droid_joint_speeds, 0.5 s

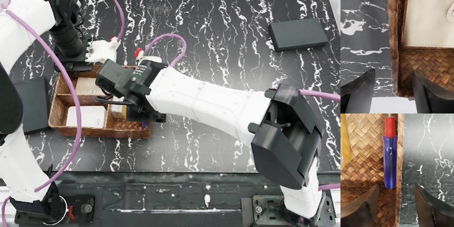R joints 60 120 99 -57 16 59, 237 68 65, 34 3 -94, 0 -100 -3, 46. L joints -8 116 95 -67 -1 83, 389 295 69, 1 1 -100, -100 0 -1, 46. Camera -4 -1 700, 36 1 -93, 0 -100 -1

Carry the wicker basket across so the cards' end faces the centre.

[0.01, -0.03, 0.12, -0.15, 0.00, 0.01, 0.49, 0.00, -0.02, 0.14, -0.15, 0.00, 0.00, 0.49]
